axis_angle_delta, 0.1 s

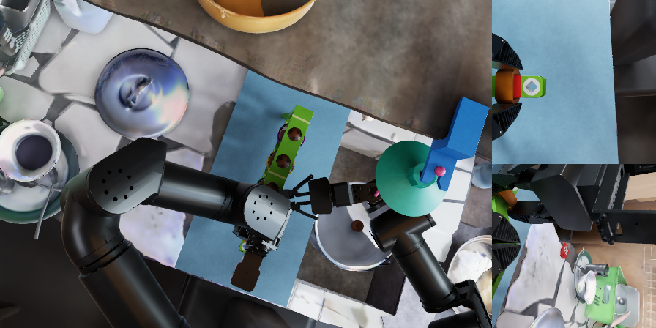R 321 148 350, -42 84 -34, 90 45 0, 0. L 239 159 293, -9 0 -100, 8 100 0, 38. Camera 217 299 1380, 16 -7 -98, 33 -94 12

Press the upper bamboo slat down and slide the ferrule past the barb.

left position: 0.2 0.0 0.0; rotation: -0.18 0.62 0.76 0.2; gripper: 0.0
